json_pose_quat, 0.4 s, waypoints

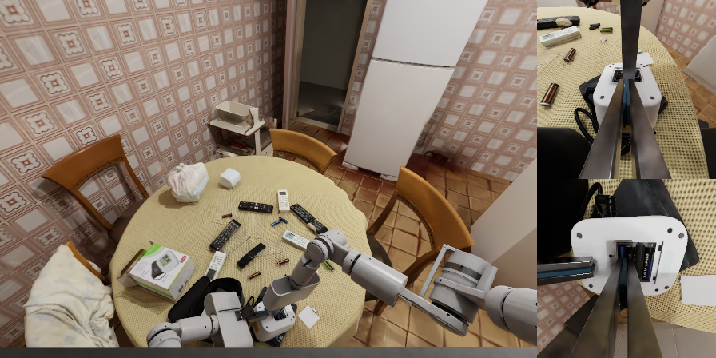R 332 -25 57, -13 31 -94, 40 -86 -33, 0. L 318 15 76, 33 -73 -60, -91 -42 0, 0. Base. Camera 56 -1 879, 75 0 -66, 0 -100 0
{"right": {"position": [0.332, -0.025, 0.057], "rotation": [0.167, -0.963, -0.211, 0.030], "gripper": 0.000}, "left": {"position": [0.318, 0.015, 0.076], "rotation": [0.240, 0.753, -0.485, 0.376], "gripper": 0.000}, "base": [0.000, 0.000, 0.000]}

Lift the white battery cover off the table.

{"right": {"position": [0.334, -0.050, 0.087], "rotation": [0.160, -0.953, -0.254, 0.031], "gripper": 0.040}, "left": {"rotation": [0.240, 0.754, -0.485, 0.373]}}
